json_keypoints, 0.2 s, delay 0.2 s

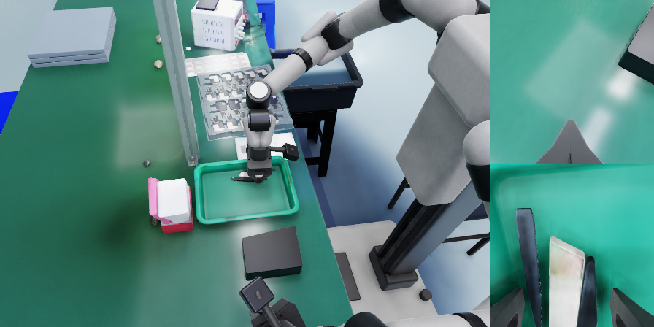R 395 -135 19, -1 -1 -100, 8 100 -1, 53. L 472 293 144, 37 -61 -70, -86 -51 -1, 0. Camera 512 477 834, -8 -62 -78, -99 13 0
{"right": {"points": [395.6, -134.0, 139.0, 391.6, -171.4, 19.4, 397.5, -98.9, 18.6]}, "left": {"points": [427.4, 365.5, 228.8, 463.0, 287.5, 144.3, 480.1, 297.8, 144.4]}}

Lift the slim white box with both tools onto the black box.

{"right": {"points": [397.1, -135.5, 127.1, 392.7, -172.6, 7.3, 399.3, -99.4, 6.9]}}
